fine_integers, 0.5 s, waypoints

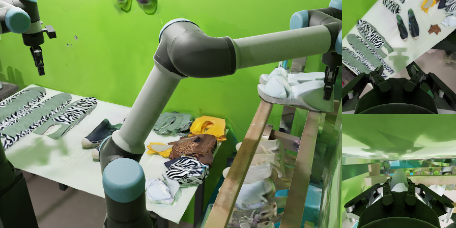R 541 -760 388, -1 -6 -100, -100 5 0, 40. L 328 286 371, 0 0 -100, -64 -77 0, 85. Camera -633 -706 937, 78 35 -52, 41 -91 0
54073,-76025,38844,21349,-22362,627,4044,32770,28647,37107,-29519,10725,-29,8497

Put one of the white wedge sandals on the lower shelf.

52551,-70136,42844,25416,-18104,366,115,32768,28648,37101,-29519,10725,-27,8498
